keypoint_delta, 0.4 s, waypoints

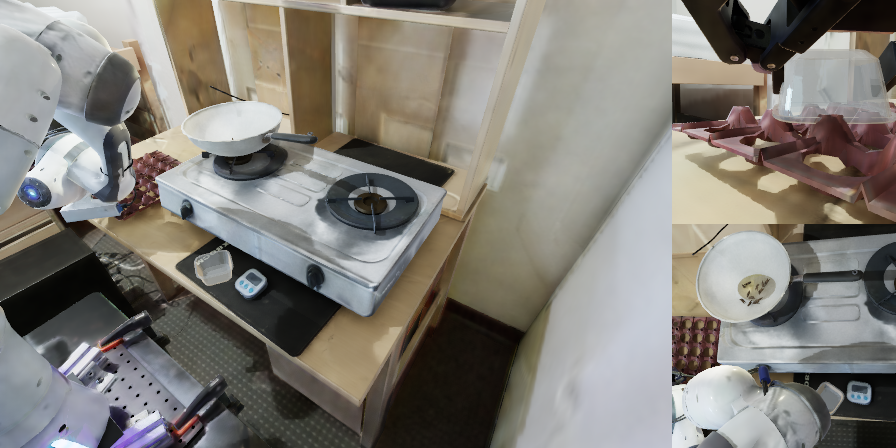R -704 563 884, -19 44 88, 98 2 20, 65. Camera 624, 0 65 76, 100 1 0

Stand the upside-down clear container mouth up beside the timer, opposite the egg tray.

R499424490506500503498500499
